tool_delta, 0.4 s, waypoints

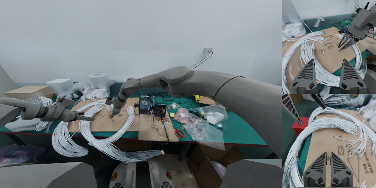R -261 514 526, -50 86 11, -3 -14 99, 17. L -403 442 455, 35 71 62, 88 0 -48, 119. Base. Camera 586, 1 47 88, 100 -1 0

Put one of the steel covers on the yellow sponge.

R497500500500500500500 B500500500
